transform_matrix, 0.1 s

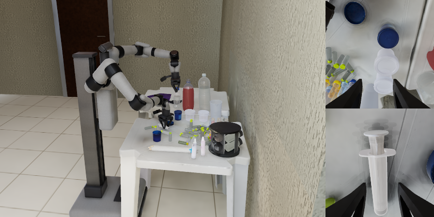R 364 102 15, 0 -1 -100, 59 81 -1, 39. L 427 253 241, 9 0 -100, 0 100 0, 37. Camera 515 -1759 832, -9 94 -34, 100 9 0
right matrix: -0.809 0.588 -0.001 0.364 0.587 0.809 -0.009 0.102 -0.004 -0.008 -1.000 0.015; gripper: 0.039
left matrix: -0.996 -0.001 0.089 0.427 -0.001 1.000 -0.002 0.253 -0.089 -0.002 -0.996 0.241; gripper: 0.037

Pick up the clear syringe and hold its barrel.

right matrix: -0.812 0.583 -0.003 0.361 0.583 0.812 -0.008 0.102 -0.002 -0.009 -1.000 0.014; gripper: 0.036
left matrix: -0.996 -0.002 0.089 0.427 -0.002 1.000 -0.002 0.253 -0.089 -0.002 -0.996 0.241; gripper: 0.036
